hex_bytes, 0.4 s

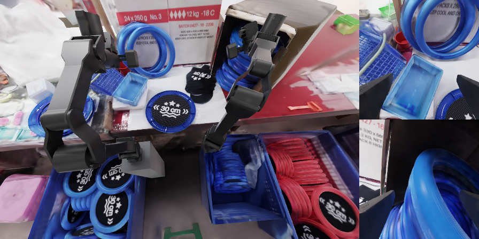R 319 343 627, 2 38 92, 92 -36 13, 86. L -261 345 469, -10 66 75, 99 0 14, 86. Camera 624, 1 88 47, 100 -1 0

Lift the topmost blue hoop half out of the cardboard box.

8347FA8AA8298097D6366800800800800800800000
